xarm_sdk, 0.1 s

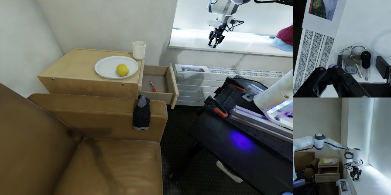R 475 -520 83, 0 0 -100, 89 -47 0, 62. Camera 155 574 423, 48 -50 -72, -68 -73 6
arm.set_servo_cartesian([475.3, -519.9, 82.5, -179.8, -0.2, 62.3])
arm.set_gripper_position(594)

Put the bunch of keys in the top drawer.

arm.set_servo_cartesian([475.4, -519.9, 82.5, -179.8, -0.3, 62.2])
arm.set_gripper_position(554)
